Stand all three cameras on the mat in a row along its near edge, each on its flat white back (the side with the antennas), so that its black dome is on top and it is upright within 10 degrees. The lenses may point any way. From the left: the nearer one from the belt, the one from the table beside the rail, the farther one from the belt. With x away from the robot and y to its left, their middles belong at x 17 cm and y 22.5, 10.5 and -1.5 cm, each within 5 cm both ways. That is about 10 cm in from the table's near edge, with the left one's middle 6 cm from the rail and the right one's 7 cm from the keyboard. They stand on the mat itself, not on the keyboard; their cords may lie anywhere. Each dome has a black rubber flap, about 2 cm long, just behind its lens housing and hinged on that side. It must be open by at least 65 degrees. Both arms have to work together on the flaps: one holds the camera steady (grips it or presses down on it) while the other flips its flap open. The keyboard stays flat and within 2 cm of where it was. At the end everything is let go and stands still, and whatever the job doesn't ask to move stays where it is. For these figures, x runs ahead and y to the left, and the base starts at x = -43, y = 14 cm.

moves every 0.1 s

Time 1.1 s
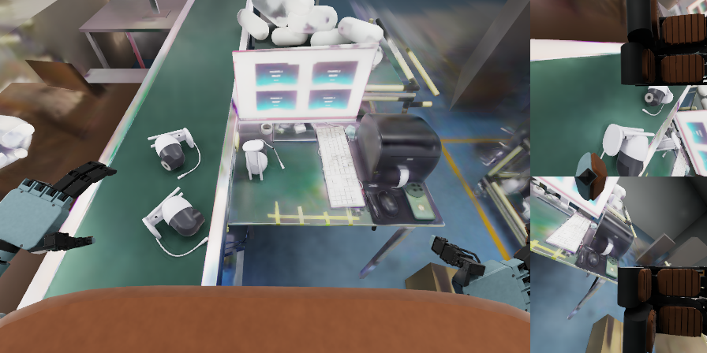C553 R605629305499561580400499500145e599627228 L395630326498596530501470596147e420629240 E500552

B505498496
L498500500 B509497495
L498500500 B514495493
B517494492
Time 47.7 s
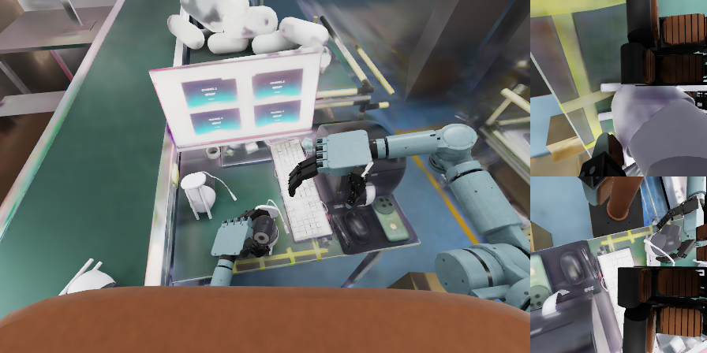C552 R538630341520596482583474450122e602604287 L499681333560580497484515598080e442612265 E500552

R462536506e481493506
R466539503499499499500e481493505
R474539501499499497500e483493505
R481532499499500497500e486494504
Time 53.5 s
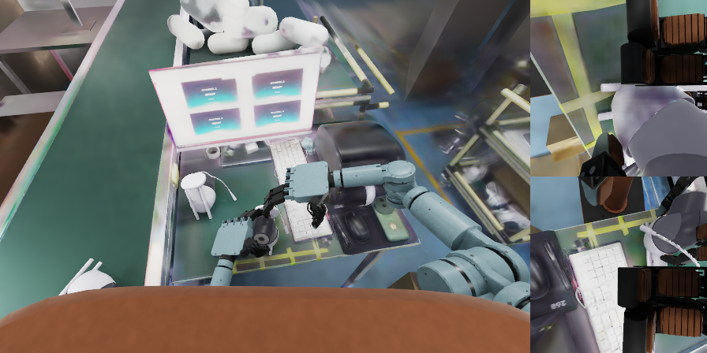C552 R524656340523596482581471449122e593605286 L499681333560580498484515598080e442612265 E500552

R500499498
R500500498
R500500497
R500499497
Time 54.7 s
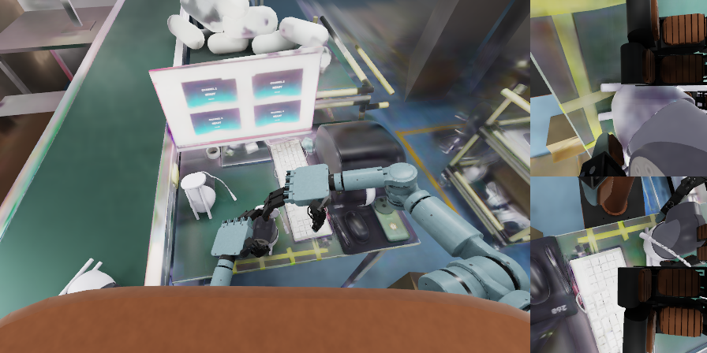C552 R523655337523596482581471449122e594607283 L499681333560580498484515598080e442612265 E500552

R500499498
R500500498
R500500497
R499500497
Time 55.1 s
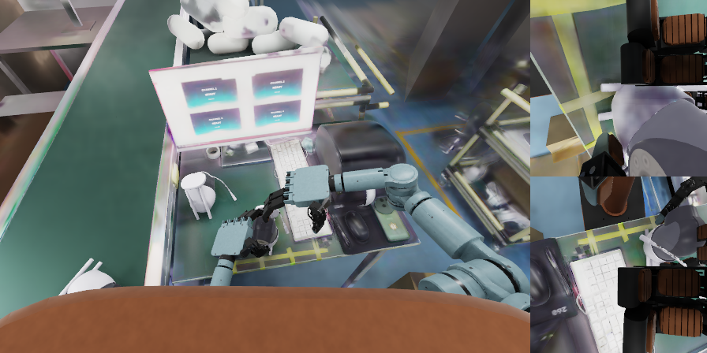C552 R523655336523596482581470449122e594608282 L499681333560580498484515598080e442612265 E500552

R499500498
R500500498
R500501497
R499501497
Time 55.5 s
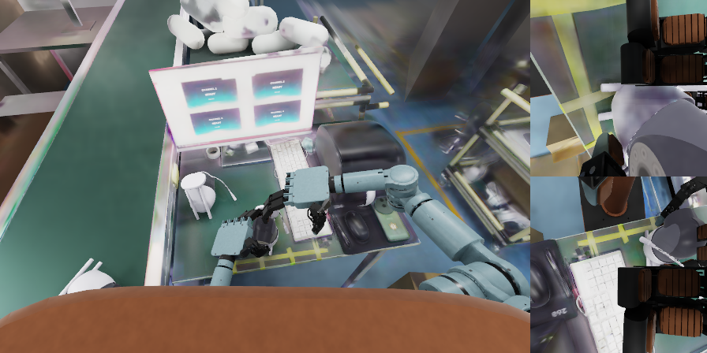C552 R523655335524596482581471449122e594609281 L499681333560580498484515598080e442612265 E500552

R500500497
R500500497
R500500498
R500500498
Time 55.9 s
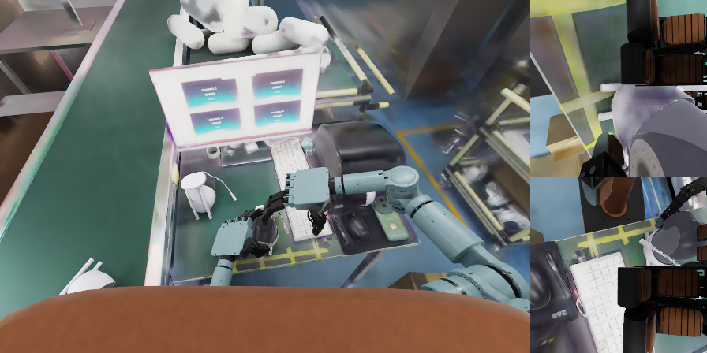C552 R523655334523596482581471449122e595610280 L499681333560580498484515598080e442612265 E500552

R500501497
R499501497
R499500498
R500500498
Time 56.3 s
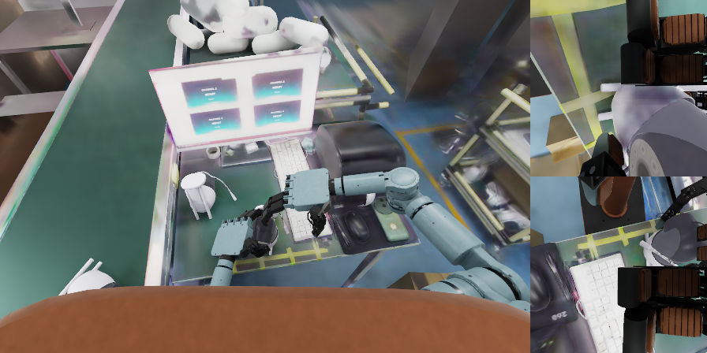C552 R523655333524596482581470449122e595610279 L499681333560580498484515598080e442612265 E500552

R500500497
R500500497
R499500497
R499499498
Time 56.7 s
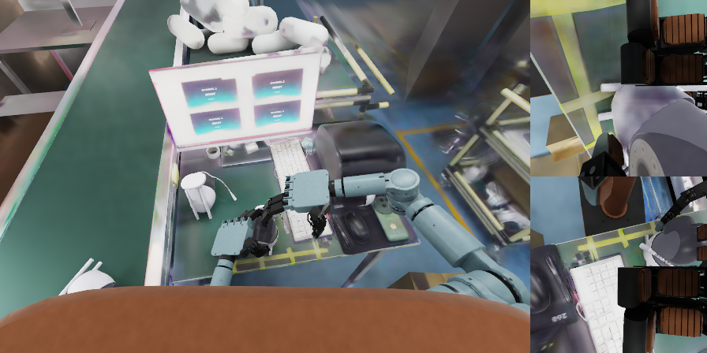C552 R523655332524596482581470449122e595611279 L499681333560580498484515598080e442612265 E500552

R500499498
R500500498
R500500498
R500499498
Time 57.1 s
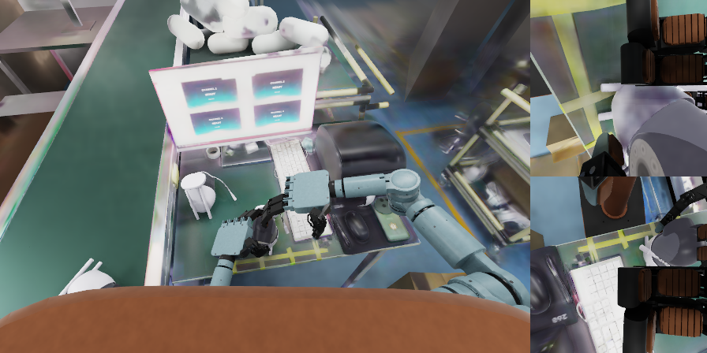C552 R523655331523596482581470449122e595612278 L499681333560580498484515598080e442612265 E500552

R499499498
R499500497
R500500497
R500499498
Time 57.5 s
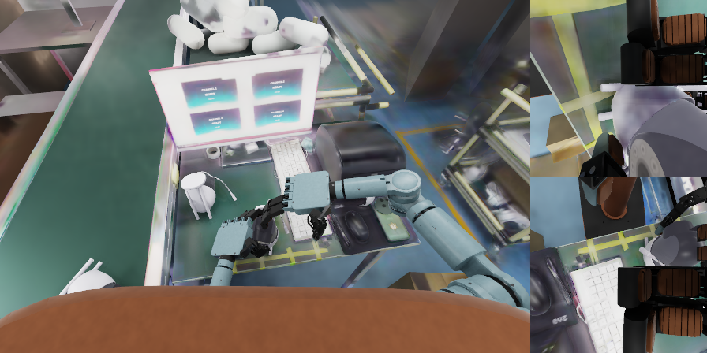C552 R523655330523596482581470449122e595612277 L499681333560580498484515598080e442612265 E500552

R499499498
R499499497
R500499497
R500500498
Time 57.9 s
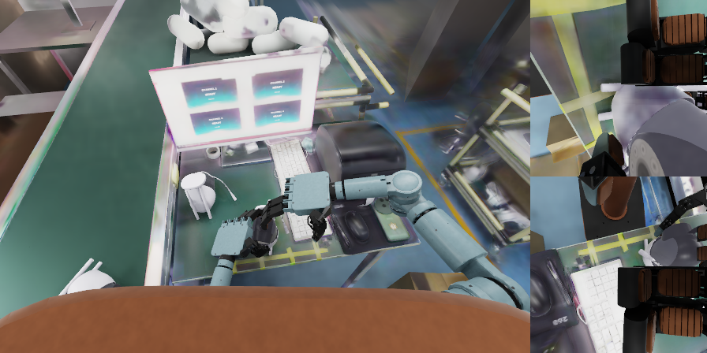C552 R523654329523596482581470449122e595613276 L499681333560580498484515598080e442612265 E500552

R500500498
R500500497
R500500497
R499500498
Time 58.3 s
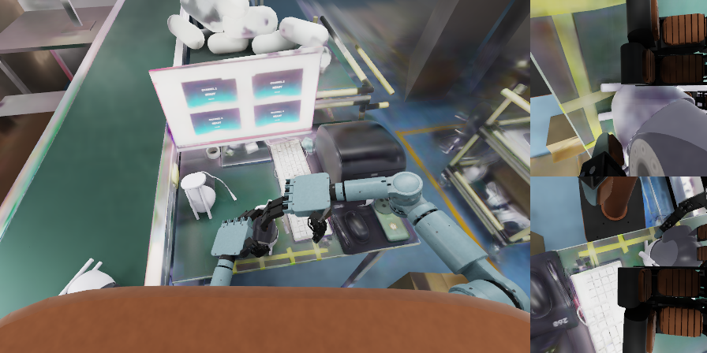C552 R523654328524595482581470449122e595614275 L499681333560580498484515598079e442612265 E500552

R499500498
R500500497
R500499497
R500500498
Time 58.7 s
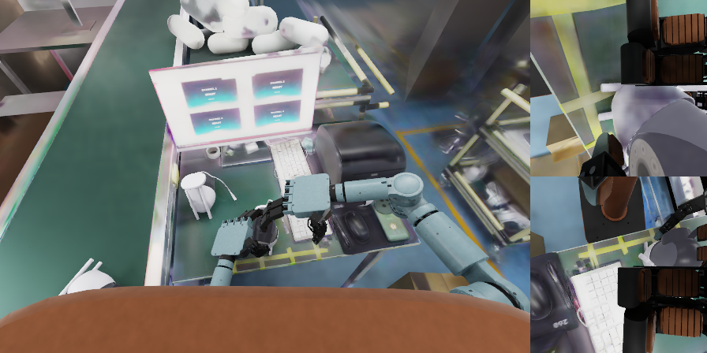C552 R523654328523595482581470449122e596614275 L499681333560580498484515598079e442612265 E500552

R500500498
R499500497
R499500497
R500500497
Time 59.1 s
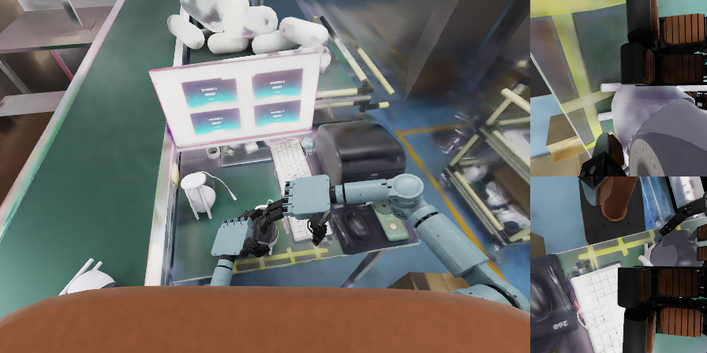C552 R522654327524596482581470449122e596615274 L499681333560580498484515598079e442612265 E500552

R500500497
R500500498
R500500498
R500500498
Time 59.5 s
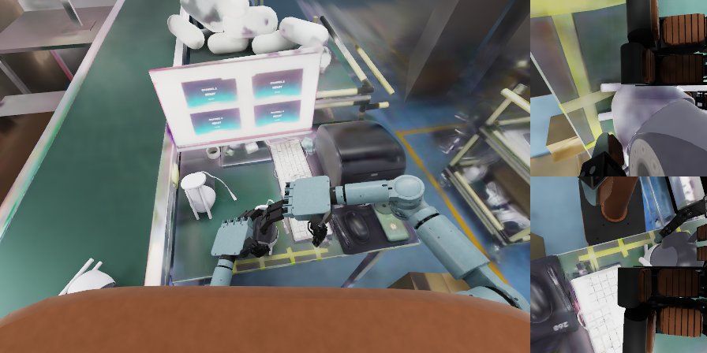C552 R522654326523596482581471449122e596615273 L499681333560580498484515598079e442612265 E500552

R499500497
R499500497
R500501497
R500500497
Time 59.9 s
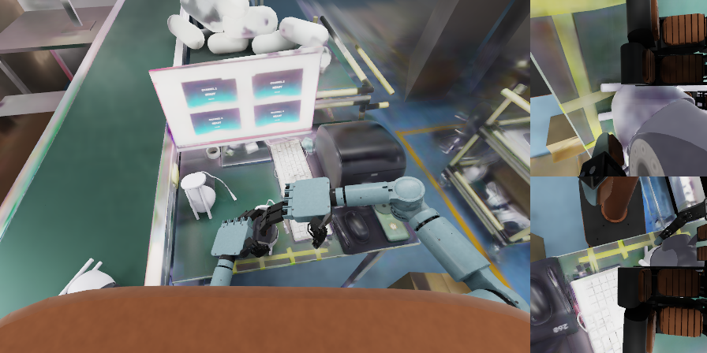C552 R522654325523596482581470449122e596616272 L499681333560580498484515598079e442612265 E500552

R500500498
R499500498
R499500497
hold
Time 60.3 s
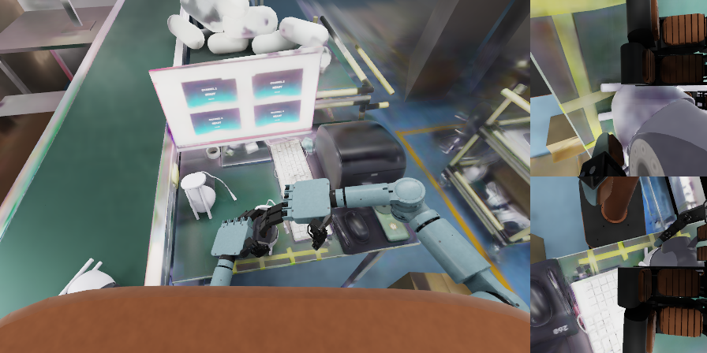C552 R522654324524595482581470449122e596616271 L499681333560580498484515598079e442612265 E500552

hold
hold
hold
R501495500 L500500499500500500540
R502489500 L500501499500500500540
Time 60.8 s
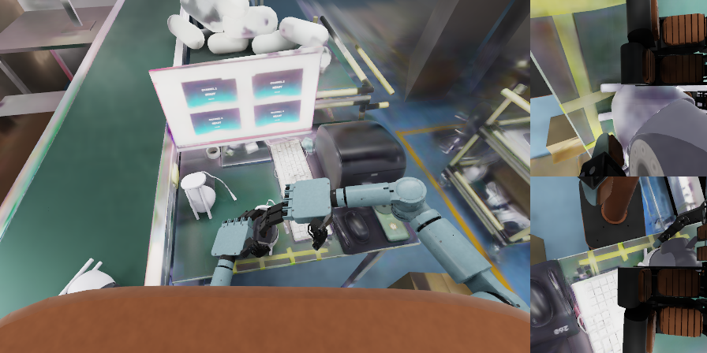C552 R522653323523595481581470450122e596616271 L499681333559580498484515598080e442612265 E500552

R502487500 L500500499500500500540
R501486500 L499500498500500500511
R501486500 L500501498
R502486501 L500500498
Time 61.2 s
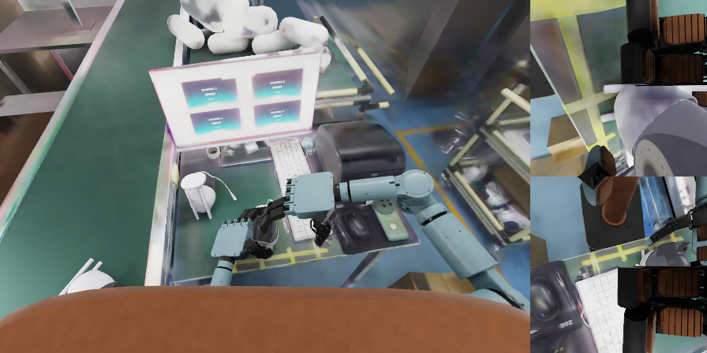C552 R523646323523595481581470450122e597615272 L499681332559581497484515598116e442612265 E500552

R502487501 L499500498
R501490500
R504490500 Le505498499
R507489500 L500500499e507497498
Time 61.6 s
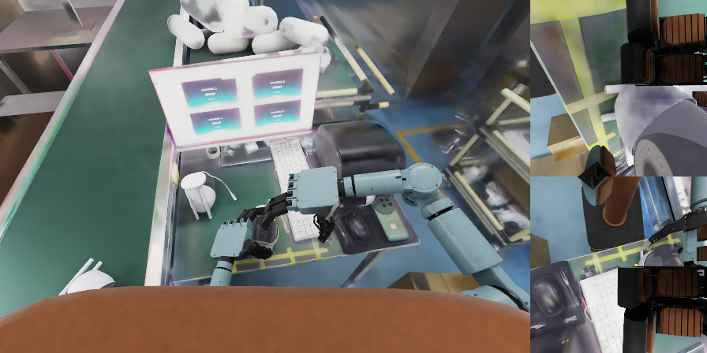C552 R524641323524595482581470450122e599615274 L499681332559580497484515598116e442612265 E500552

R508489500 L501500498
R508489499
R508489499
R508489500 L499500499
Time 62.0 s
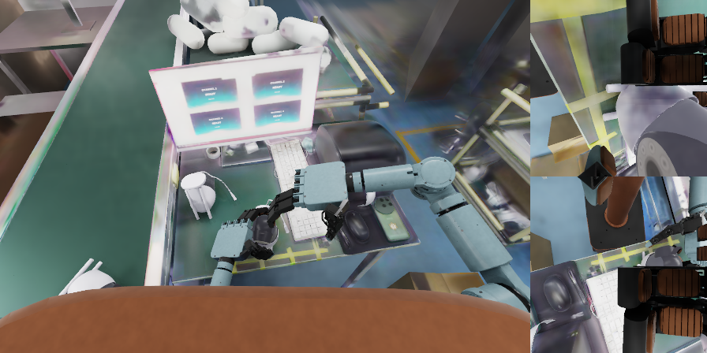C552 R528637323524595482581470450122e601614274 L499681332559580497484515598116e442612265 E500552

R508488500
R506490500 L500500499
R506491500 L498497499
R508490499 L496495499
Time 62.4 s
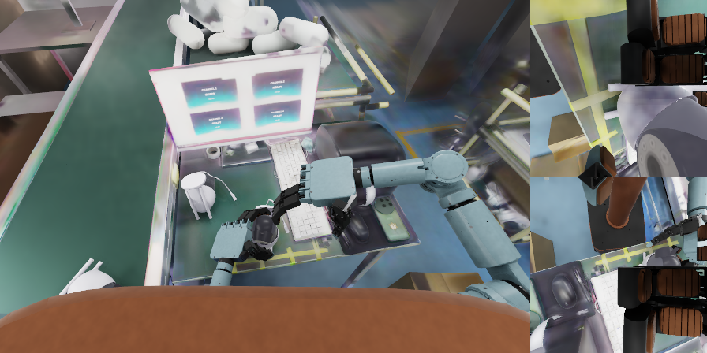C552 R530633323524595482581470450122e603613275 L499680331559580497484515598116e440612267 E500552

R508489499 L495494499
R508489500 L494494498
R508488500 L494494498
R508488500 L494495498
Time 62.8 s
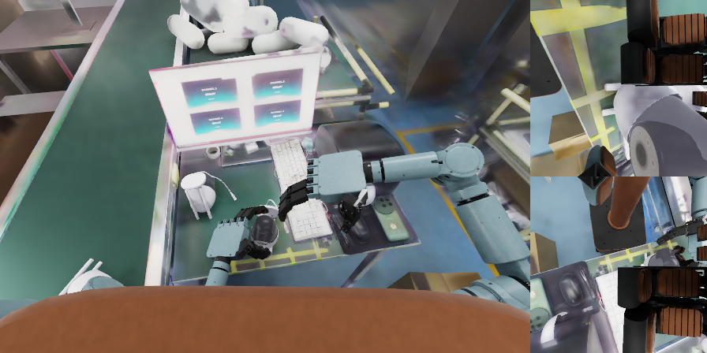C552 R534628322524595482581470450122e605612277 L497677331560580497484515598116e433612273 E500552

R508489500 L494495498
R507490500 L494497498
R504495500 L493495498
L492491497e492491515
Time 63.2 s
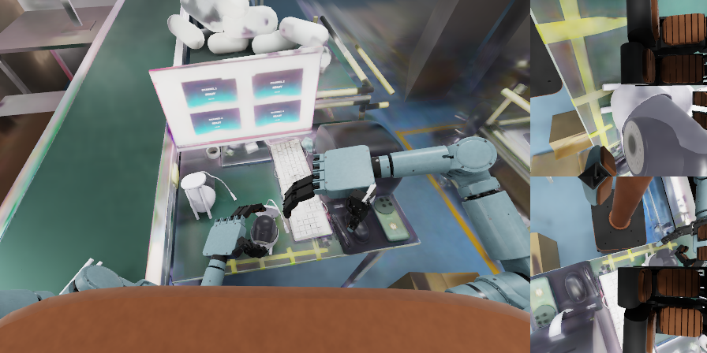C552 R536624322524595482581470450122e607611278 L495673331560580498484515598116e429610278 E500552

L492490497e492490516
L492491497
L491491497
L493496498
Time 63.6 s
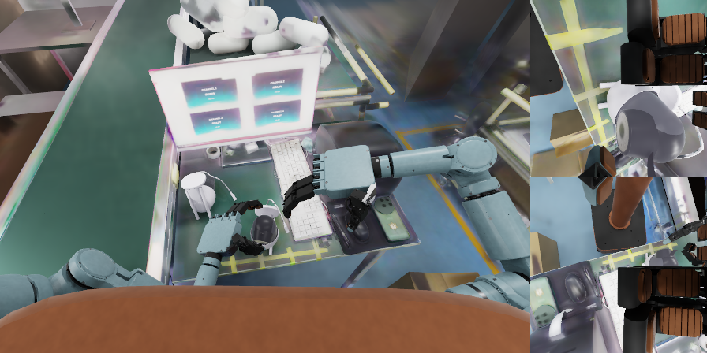C552 R536624322524595482581470450122e607611278 L492668330560580498484515598117e426607283 E500552

L494496498
L493492497499501502500
L493490498
L492491498499500502500
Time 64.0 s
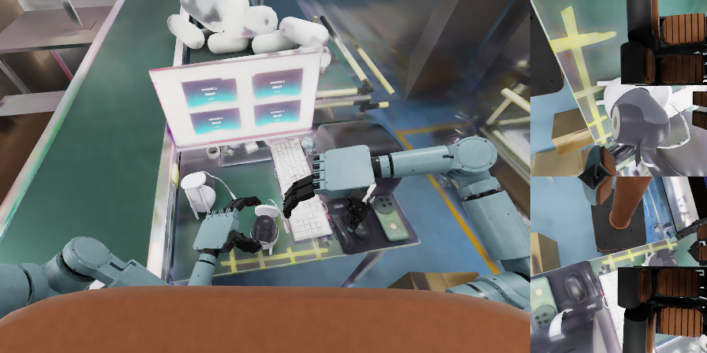C552 R536624322524595482581470450122e607611278 L491664330560580497485515598117e423604287 E500552

L492491498
L493491497498501502500
L493491497499501503500
L493496498
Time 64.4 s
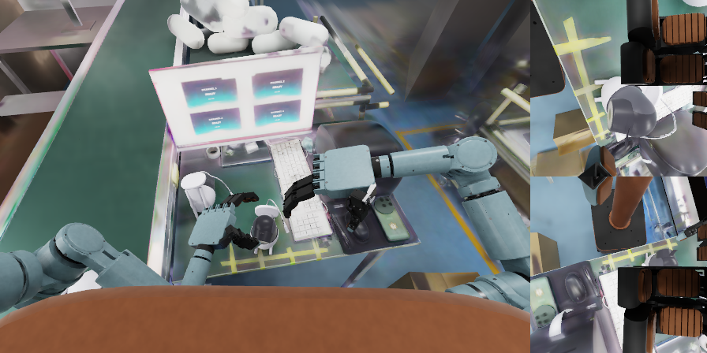C552 R536624322524595482581470450122e607611278 L489658330558581497485515598117e421600291 E500552

L494496498
L492493498
L492491498498500503500
L492491498498501503500
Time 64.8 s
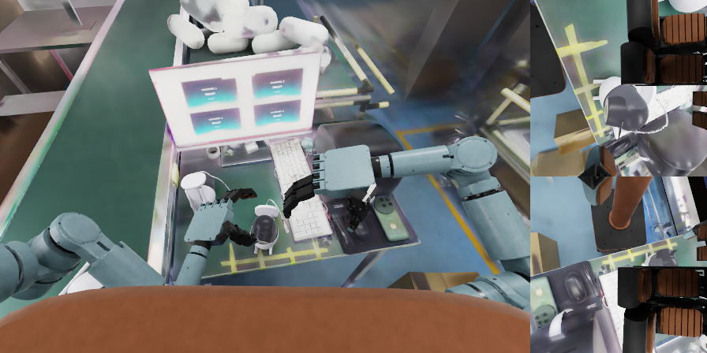C552 R536624322524595482581470450122e607611278 L488654330557582496485515598117e420597294 E500552

L492491497
L491492497
L492492498499500503500
L493496498499500503500
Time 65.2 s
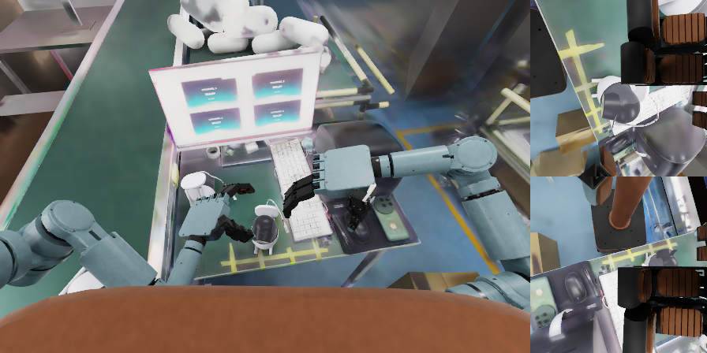C552 R536624322524595482581470450122e607611278 L486647330557582496486515598117e418592298 E500552

L491497499499501503500
L488496501499501504500
L487495502498501504500
L487494502498501504500
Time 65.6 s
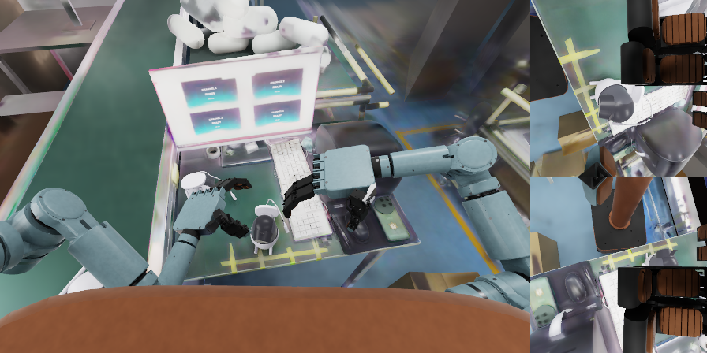C552 R536624322524595482581470450122e607611278 L484643332555584494487515598117e415587301 E500552

L486494502499501505500
L487496501499501504500
L486499504498501504500
L484502506498501506500
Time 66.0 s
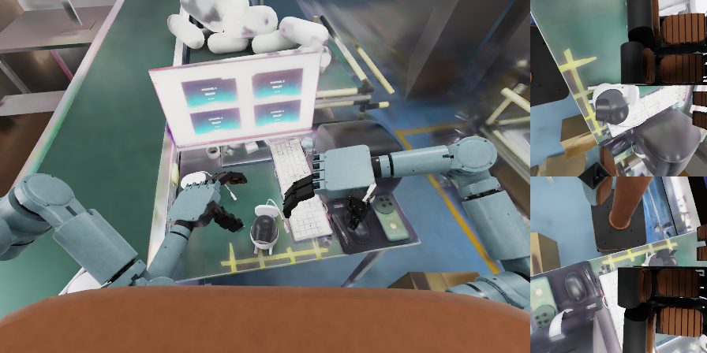C552 R536624322524595482581470450122e607611278 L480640334551586493488515598117e412582304 E500552

L483502507499501506500
L484503506499501505500
L483503506498501505500
L483503506498501506500
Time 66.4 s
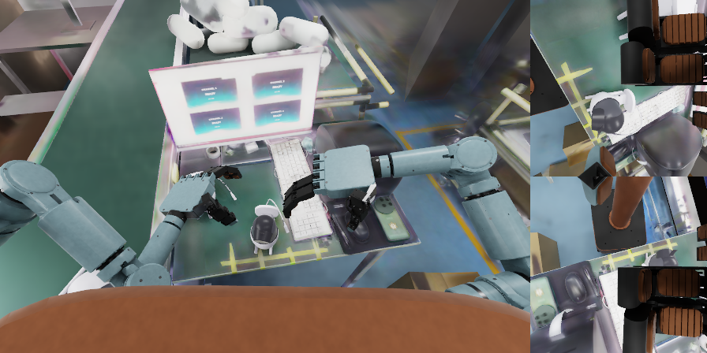C552 R536624322524595482581470450122e607611278 L475639338546588491490515598117e407577306 E500552

L486503504499500505500
L486504504498500504493
L484506506498501505493e483495501
L483506507499501506500e481495501
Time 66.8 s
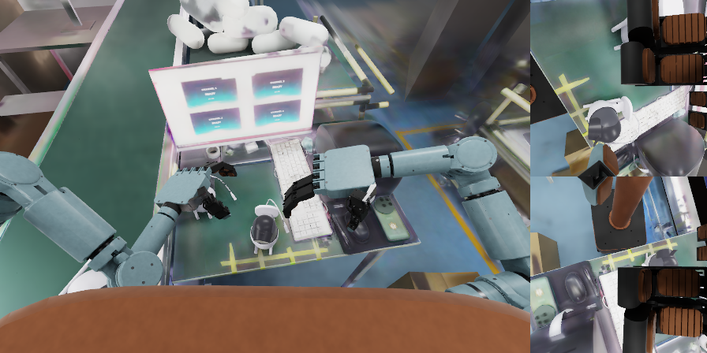C552 R536624322524595482581470450122e607611278 L472639341542590490491515598110e403573307 E500552

L482506507498501505500
L483506507498501505500
L483506507498501505500
L483506506498501505500
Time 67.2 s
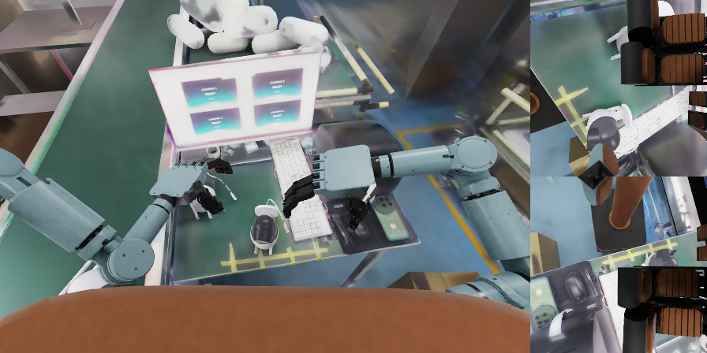C552 R536624322524595482581470450122e607611278 L467639344537592488493516598110e398570307 E500552

L485505504498500505500e484498499
L485506504498500505500e482500498
L484507505498500504500
L483506506498501505500
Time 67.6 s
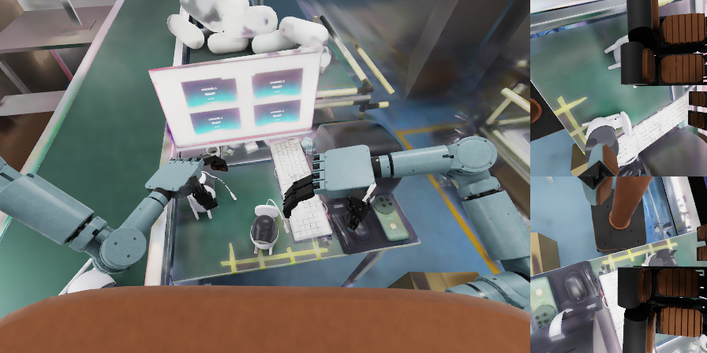C552 R536624322524595482581470450122e607611278 L463639348532594486494517598110e392568307 E500552

L483505506498501505500
L483505507498500505500e483497497
L483506506498501505500e481499496
L482507505498501504500
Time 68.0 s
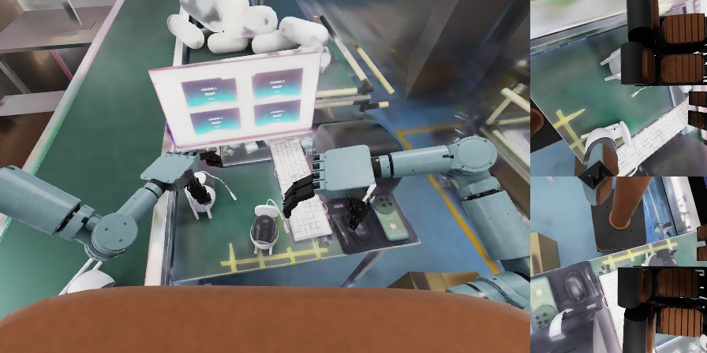C552 R536624322524595482581470450122e607611278 L459640351527595485496517598110e387566306 E500552

L486506503498500504500
L486506504498500504494
L485506505498500504494e484501495
L483506506498500504500e481502494
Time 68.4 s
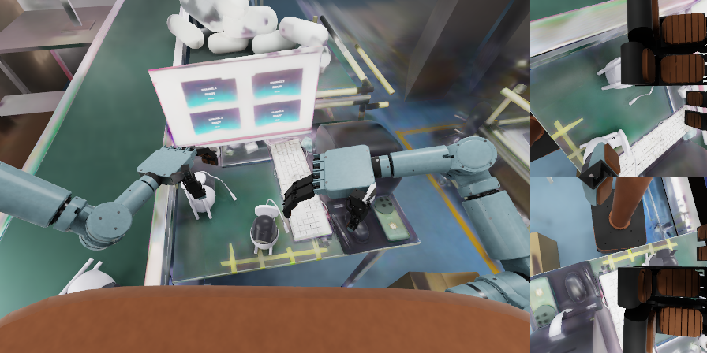C552 R536624322524595482581470450122e607611278 L455640355523596485496516599104e383564305 E500552

L484507504497500503500
L485507504498500504500
L484506506498500504500
L486506504498500504500e486501495
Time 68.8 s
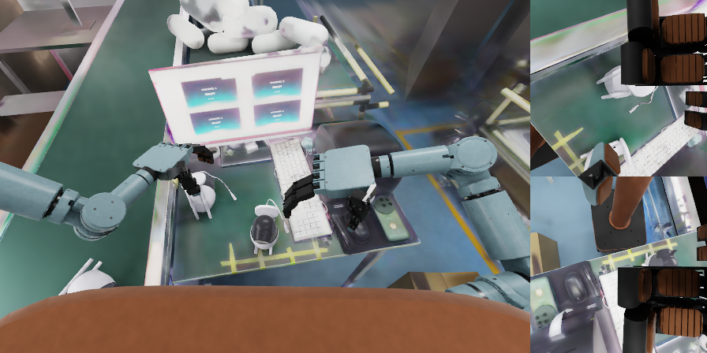C552 R536624322524595482581470450122e607611278 L450640359518597483498517598104e379562304 E500552

L486506504498500503500e485504494
L486508503
L486508503
L487508502
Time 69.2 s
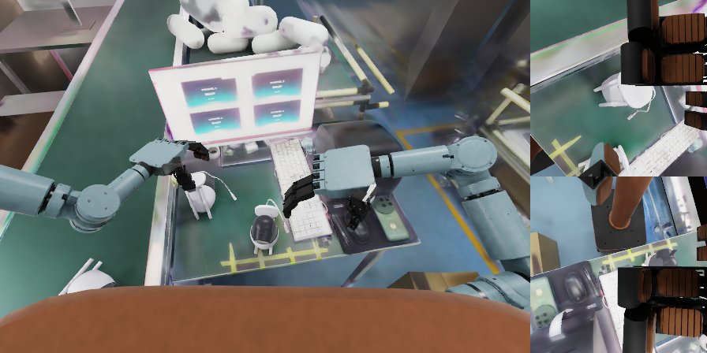C552 R536624322524595482581470450122e607611278 L447641362517597483498518598104e375563303 E500552

L488507502
L489507501
L491507500
L491507499
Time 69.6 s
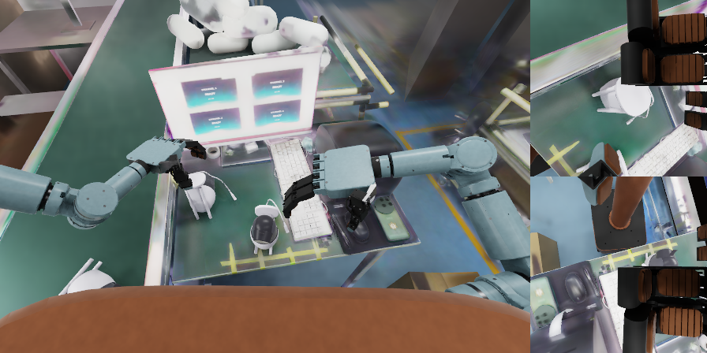C552 R536624322524595482581470450122e607611278 L444642364517597483498518598104e374563302 E500552

L492506499
L492506499
L492506499
L492507499
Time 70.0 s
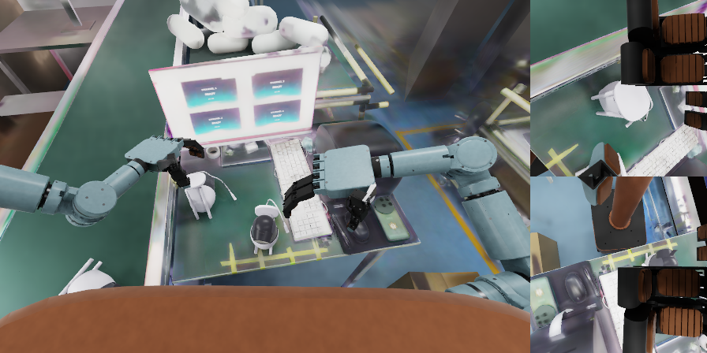C552 R536624322524595482581470450122e607611278 L442642366517597483498518598104e373563302 E500552

L493507499
L494506498
L494506497
L494506497
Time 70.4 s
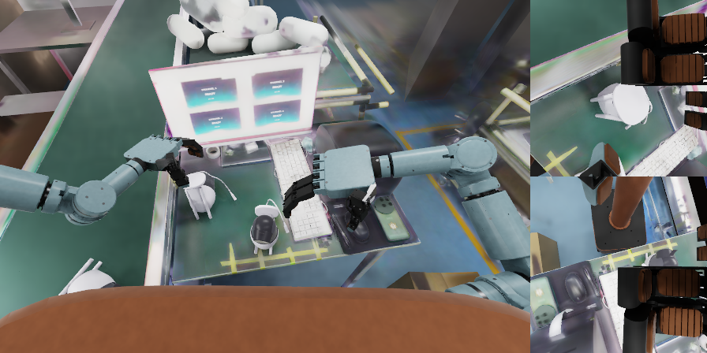C552 R536624322524595482581470450122e607611278 L441642367517597483498518598104e373563302 E500552

L494506498
L494505498
L494505497
L495506497
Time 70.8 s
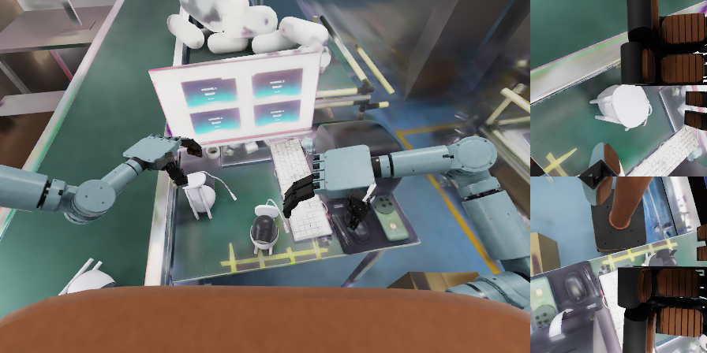C552 R536624322524595482581470450122e607611278 L440643368517597483498518598104e373563302 E500552

L495506497
L495506497
L494506497
L494506497
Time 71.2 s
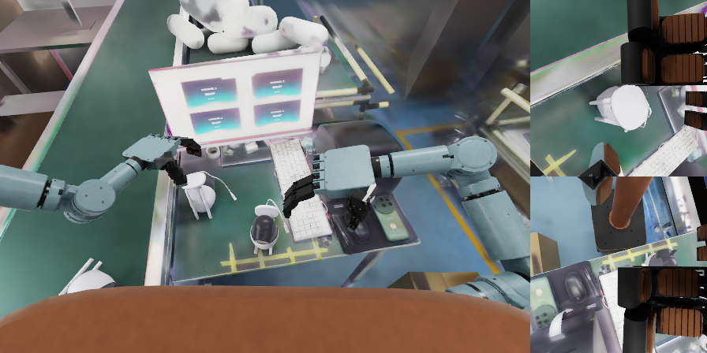C552 R536624322524595482581470450122e607611278 L439643368517597483498518598104e373563302 E500552

L495506497
L495505497
L495505497
L496505496
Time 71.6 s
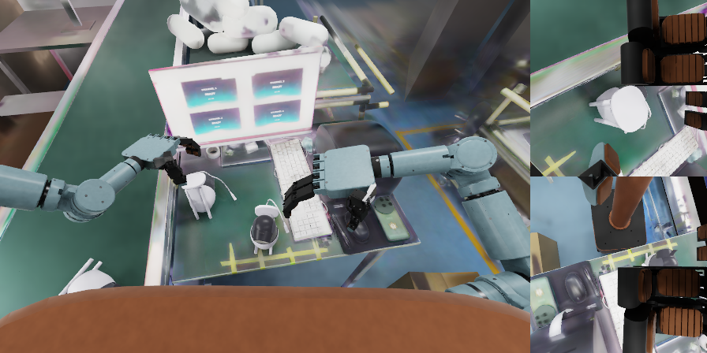C552 R536624322524595482581470450122e607611278 L439643369517597483498518598104e372563301 E500552

L496505496
L496505496
L496506496
L498504497
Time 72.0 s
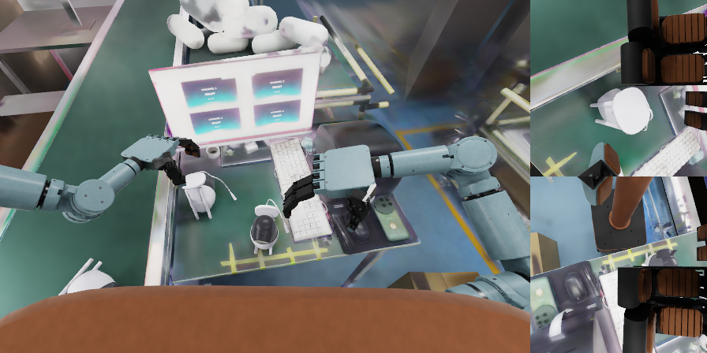C552 R536624322524595482581470450122e607611278 L438644368516597482498518598104e372563301 E500552

L499502498
hold
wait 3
L501506501
L502512503
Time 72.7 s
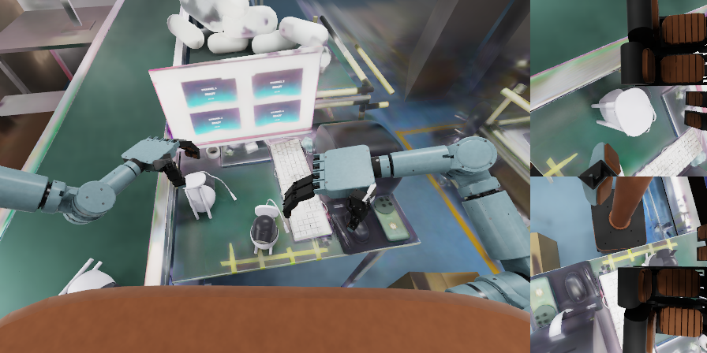C552 R536624322524595482581470450122e607611278 L438645368516597481497519598104e372564301 E500552

L503514503500499501500
L503514503
L503509501
L502509500
